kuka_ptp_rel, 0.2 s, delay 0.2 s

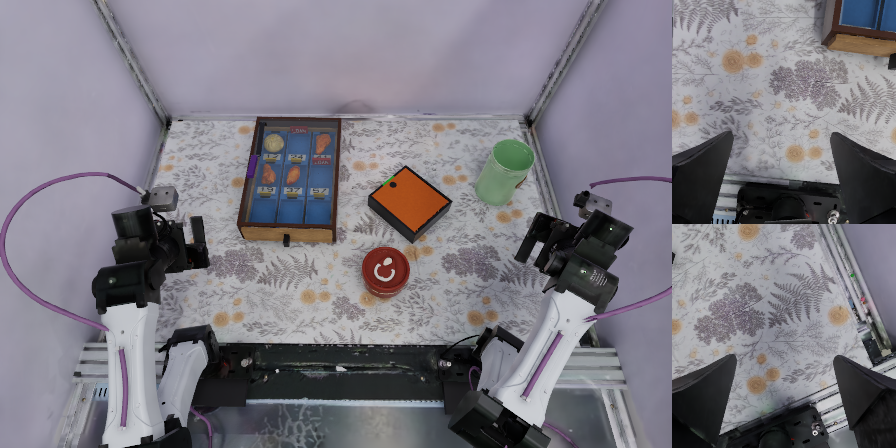R joints -36 43 53 -56 -8 -8, 175 -410 217, 64 -30 -71, -42 -91 0, 87. L joints 10 40 53 -59 4 3, 184 334 217, 70 7 -71, 10 -100 0, 86. Camera -174 -3 966, 49 3 -87, 1 -100 -2

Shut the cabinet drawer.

END
